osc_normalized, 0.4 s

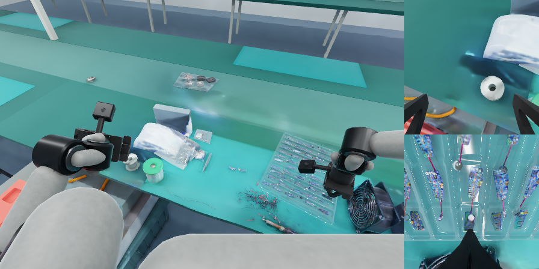R 366 -344 25, -9 -15 -98, 84 -54 1, 0. L 454 330 166, 73 14 -66, -2 -97 -23, 89. Base. Camera 64 63 599, 70 0 -71, 0 -100 0

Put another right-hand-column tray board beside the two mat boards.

[-0.009, -0.002, -0.024, 0.010, 0.007, 0.000, 0.67, 0.000, 0.000, 0.000, 0.000, 0.000, 0.000, -0.98, 0.000, 0.000, 0.000]
